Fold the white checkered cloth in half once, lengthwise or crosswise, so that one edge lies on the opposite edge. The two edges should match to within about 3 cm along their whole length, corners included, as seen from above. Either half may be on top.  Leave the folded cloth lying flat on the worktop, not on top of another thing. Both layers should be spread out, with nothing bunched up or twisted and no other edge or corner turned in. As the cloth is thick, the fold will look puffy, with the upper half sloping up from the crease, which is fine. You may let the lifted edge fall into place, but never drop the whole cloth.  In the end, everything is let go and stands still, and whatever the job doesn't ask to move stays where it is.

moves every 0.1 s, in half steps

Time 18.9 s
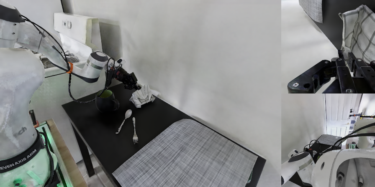C532 R500608429580542457467591527009e372524384

R498516523498504482491
R495518519504504491491
R494518518506504494491
R493518516509504495491
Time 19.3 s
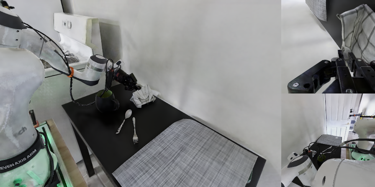C532 R500609430582536456471593524009e371530384

R493518516510504496516
R492516514510504496516e511500507
R492516514509504499516
R496506512508504498507
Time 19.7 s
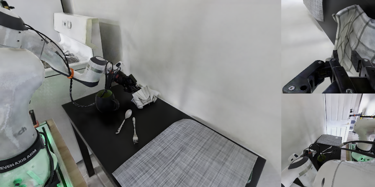C532 R499612431582537456471593524026e372531385

R498494513508504498500
R499488510507504496500
R499488506
R497488499
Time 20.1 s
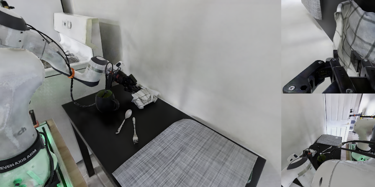C532 R500613433582537457473592528025e373531385

R496490498
R495492496
R496494498
R496496500498500501516
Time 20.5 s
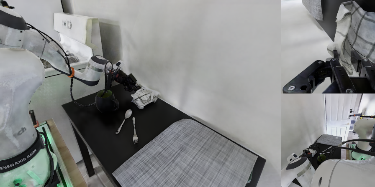C532 R499612432582537456473592528025e373530385

R494498501498500501516
R489498509501500502516
R483498515502500503507
R479496520508498509500
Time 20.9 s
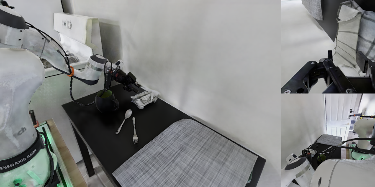C532 R498611434581538456473592529043e373529385

R477492524513500513500
R474478523521500522506
R474466523528500530506
R478448514535498537514
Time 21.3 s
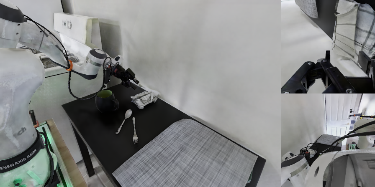C532 R496606438578547459468587538050e374521384

R482434504539496544508
R487422490539496549515e533324447
R487420480540494550507e546314434
R491428470541494552513
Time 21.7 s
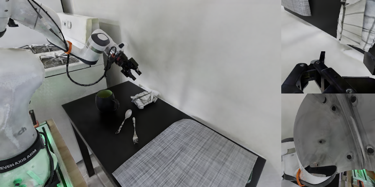C532 R497594439570564468456574551066e377504381

R492438465543492551506
R485468472531492539505
R477492481520492528500
R471510494510492517500
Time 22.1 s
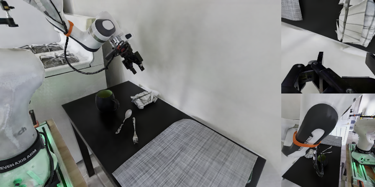C532 R499584435555581480444554563072e387483371

R476516503504490507500
R483516506504490502500
R487516506503490501500
R492512502502492499500
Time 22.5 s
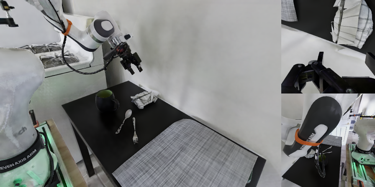C532 R497586435554582482441552562072e387481369

R498506501
R506500501
R508498502
R508496502
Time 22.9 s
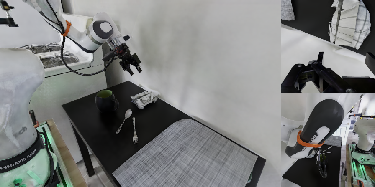C532 R496587435554583484440551561072e386481369

R507496500
R507496500
R506494501
R504496502
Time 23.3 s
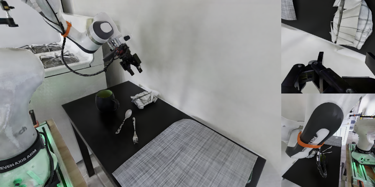C532 R496587435555582484440552561072e386482370

R500496504
R499498503
hold
hold
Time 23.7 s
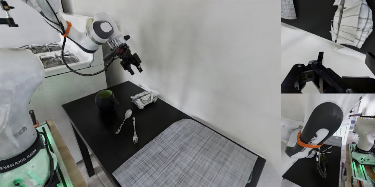C532 R497586435555582484440552561072e385482370

hold
hold
hold
hold
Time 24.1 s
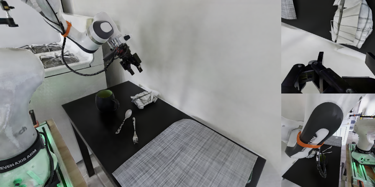C532 R497586435555582484440552561072e385482370

hold
hold
hold
hold
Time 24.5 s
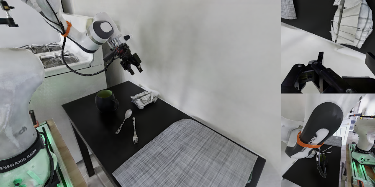C532 R497586435555582484440552561072e385482370

hold
hold
hold
hold
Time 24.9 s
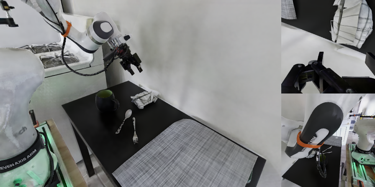C532 R497586435555582484440552561072e385482370

done
